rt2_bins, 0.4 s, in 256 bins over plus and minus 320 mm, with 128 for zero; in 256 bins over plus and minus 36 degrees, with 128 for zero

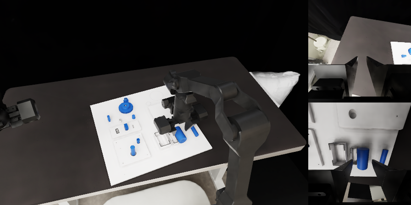R 327 -207 50, -1 0 -100, 17 -99 0, 48. L 370 318 201, 58 12 -81, 21 -98 1, 22. Camera -122 -4 708, 67 -16 -72, -23 -97 0

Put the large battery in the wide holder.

0 128 128 124 128 128 128 112 128 128 128 128 128 128 190
